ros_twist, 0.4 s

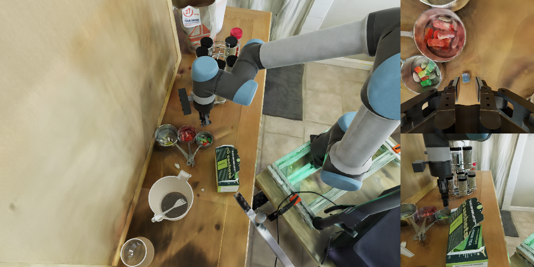R 514 -46 42, 0 1 -100, 32 -95 0, 24. Camera 483 448 891, 4 -45 -89, -100 -8 0

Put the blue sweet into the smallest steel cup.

twist: {linear: {x: 0.000, y: 0.002, z: -0.037}, angular: {x: 0.00, y: 0.00, z: -0.01}}
gripper: {position: 0.024}
